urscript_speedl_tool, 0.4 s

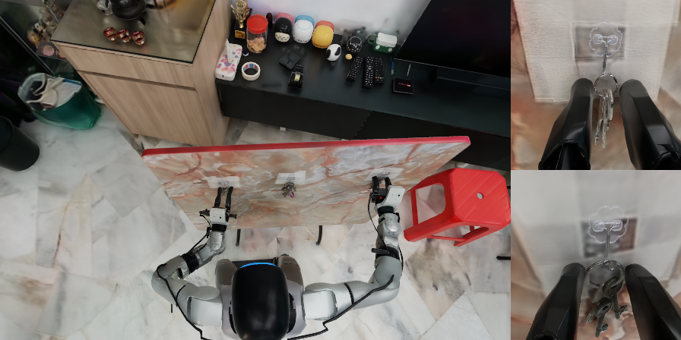R 422 973 319, 8 27 96, 100 1 -9, 27. L -101 999 296, 11 -4 99, 99 -1 -11, 17. Camera 1440, 0 94 35, 100 0 0

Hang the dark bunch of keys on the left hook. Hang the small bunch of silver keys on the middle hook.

speedl(in_tool([-0.001, 0.002, 0.001, -0.01, 0.01, 0.01]), a=5) # right
rq_move(192) # right
speedl(in_tool([0.000, 0.000, 0.000, 0.00, 0.00, 0.00]), a=5) # left
rq_move(230) # left
